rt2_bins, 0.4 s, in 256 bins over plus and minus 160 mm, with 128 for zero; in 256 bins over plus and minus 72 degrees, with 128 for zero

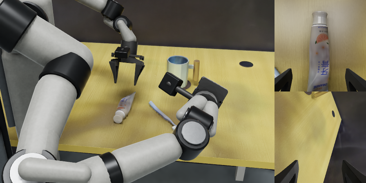R 386 -214 224, 55 75 -37, 53 4 85, 52. L 314 148 106, -28 -37 -89, -81 58 1, 64. Camera -72 -852 685, 34 80 -50, 92 -39 0

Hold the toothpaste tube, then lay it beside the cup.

0 128 128 128 129 128 128 109 126 125 119 128 128 128 69
